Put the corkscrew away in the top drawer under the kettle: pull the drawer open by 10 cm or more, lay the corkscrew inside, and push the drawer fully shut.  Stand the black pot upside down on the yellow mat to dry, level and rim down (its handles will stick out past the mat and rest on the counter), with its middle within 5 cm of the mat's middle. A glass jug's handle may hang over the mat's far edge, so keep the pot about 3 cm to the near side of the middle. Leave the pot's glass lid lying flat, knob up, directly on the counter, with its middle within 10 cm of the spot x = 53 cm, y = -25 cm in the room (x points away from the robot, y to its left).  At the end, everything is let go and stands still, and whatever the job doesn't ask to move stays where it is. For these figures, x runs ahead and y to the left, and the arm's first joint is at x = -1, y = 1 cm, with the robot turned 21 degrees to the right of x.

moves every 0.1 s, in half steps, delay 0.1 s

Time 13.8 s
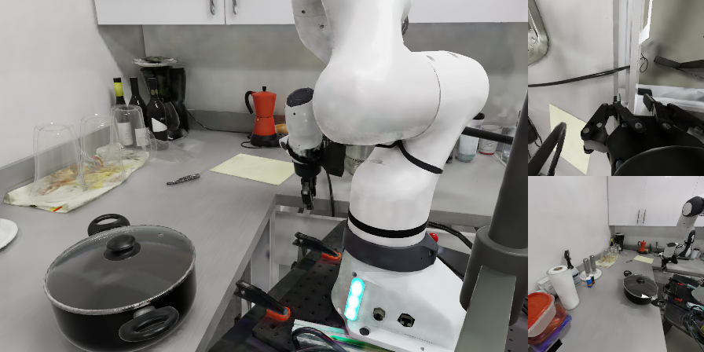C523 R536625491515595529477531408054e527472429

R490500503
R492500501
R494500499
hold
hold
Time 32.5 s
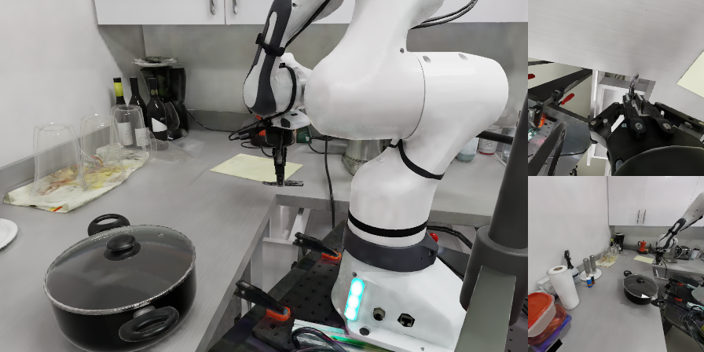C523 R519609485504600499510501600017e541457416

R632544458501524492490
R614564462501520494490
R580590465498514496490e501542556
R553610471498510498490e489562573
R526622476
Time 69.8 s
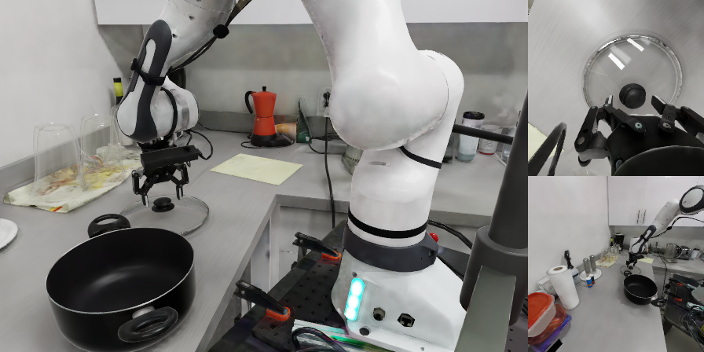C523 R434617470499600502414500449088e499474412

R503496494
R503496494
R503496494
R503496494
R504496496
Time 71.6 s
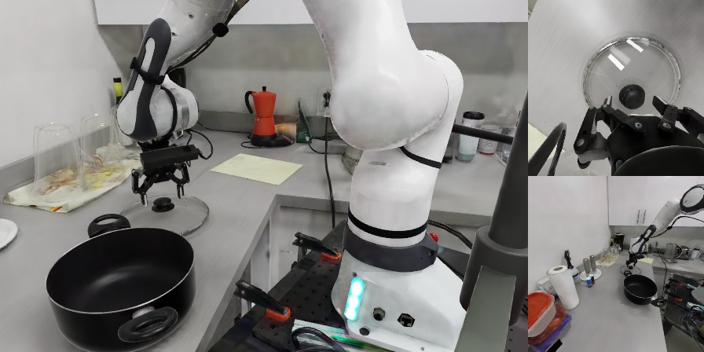C523 R434616470499600501414500449088e500472411

R500454500
R500408500
R502366496
R505344488
R518358453
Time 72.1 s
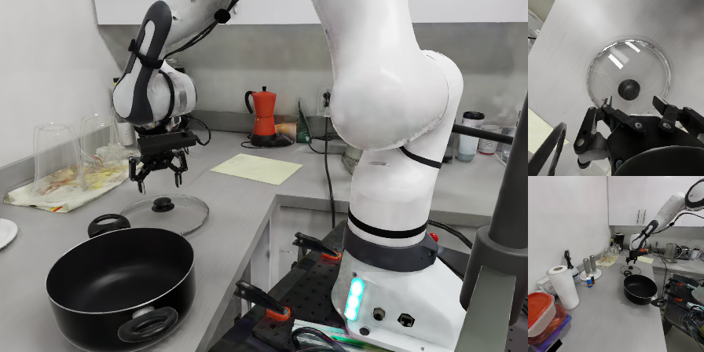C523 R433601470499600501414499449088e505466406

R529382420
R539430383500500498500
R545466362
R548490352
R548498352504502500500
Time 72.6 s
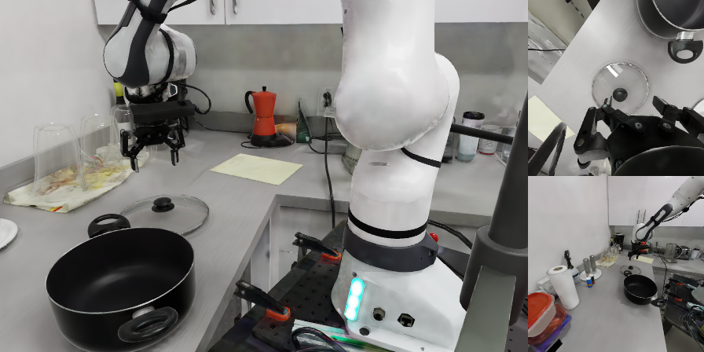C523 R438587450500600499415499448088e516454394

R545498356506500503500
R545496360508500503500
R543492361508502503500
R541490363508502503500
R539490365508502505500
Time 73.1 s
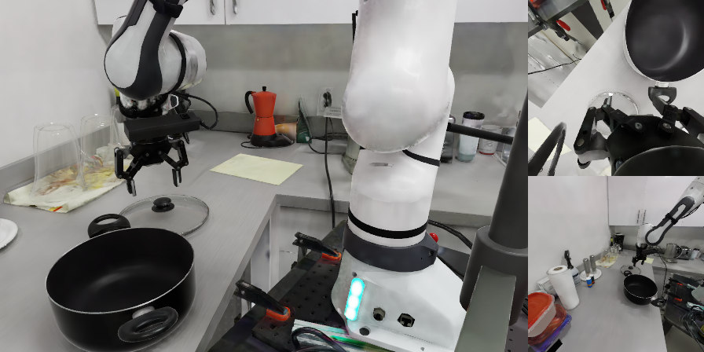C523 R446588421501600498415500447088e525447382

R538490367508500505500
R536490367508502505500
R535490365507502507500
R533488364507502507500
R531488362505502507500
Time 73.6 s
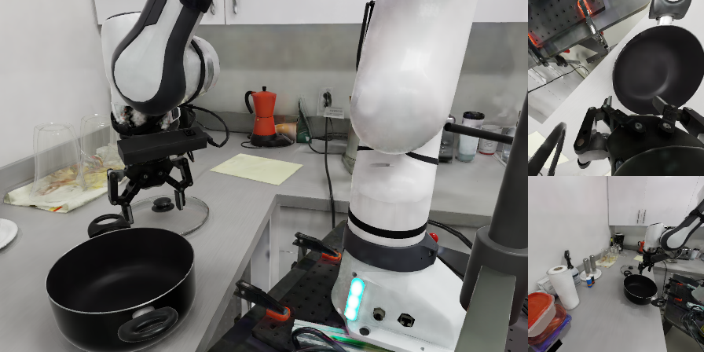C523 R454588393502600499417501445088e536444373

R531488362505504507500
R529488362505504509500
R529490362503504508500
R527490362503504508500
R524498368503504508500
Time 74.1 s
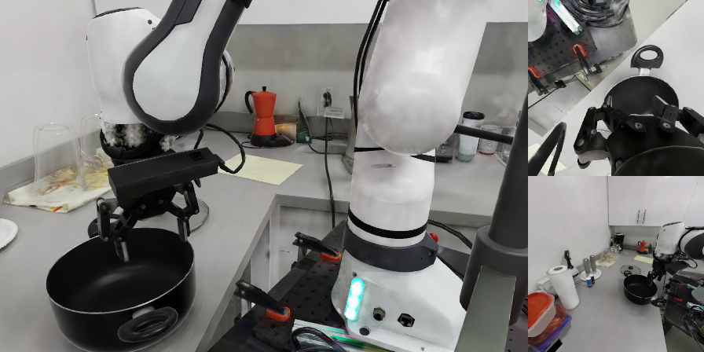C523 R461587365502600500417502444088e545443365

R522504371503504506500
R513534403503504506500
R502560432501504506500
R493554463499504506500
R488542481
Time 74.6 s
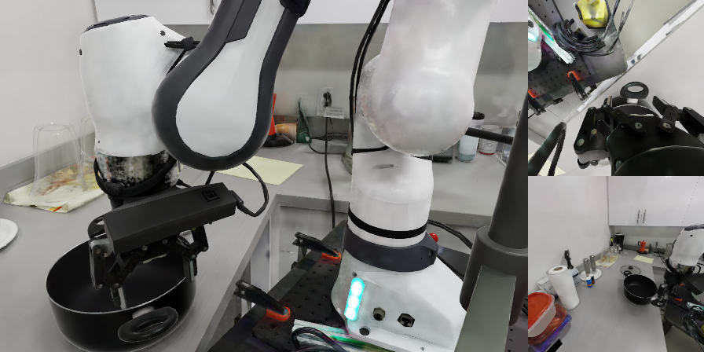C523 R467592348500600502417501444088e547443362

R481524488
R476512494
R476506494
R478502494
R485502493
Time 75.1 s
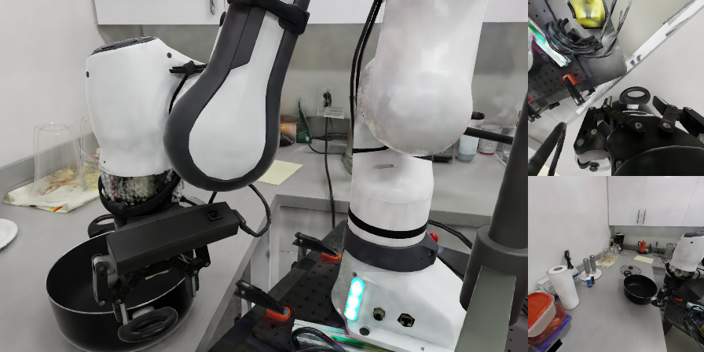C523 R466595347499600501417500445088e541443362

R488500495
R494500497
hold
hold
hold
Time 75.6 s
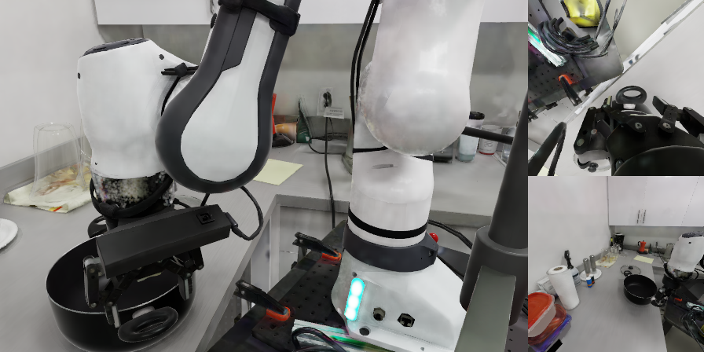C523 R464595347499600501416499445088e539444363

hold
R507514489502502500500
R510528477
R511540473500504500500
R512548475
R509548485
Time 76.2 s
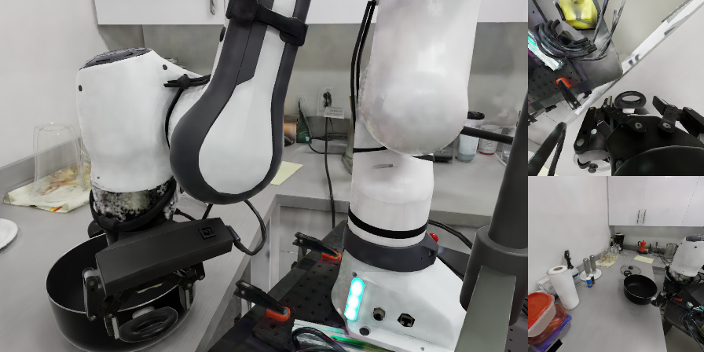C523 R465599343498600502416499446088e534444363

R507546493
R502544496
R498542498
R494538503
R491538509
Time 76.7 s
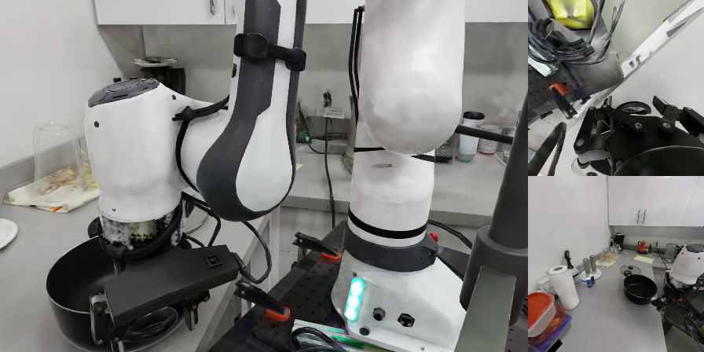C523 R466606343498600502416499446088e523447367

R487528515
R484522521
R482512522
R480506524
R480504526
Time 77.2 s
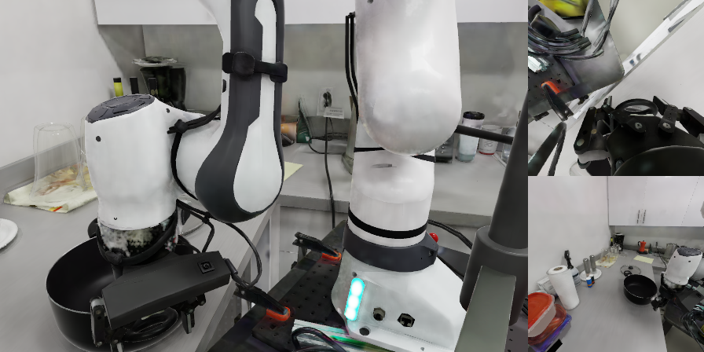C523 R463610346499600501415500448088e517449370

R481504532
R487504527
R492504519
R497504512
R499502508
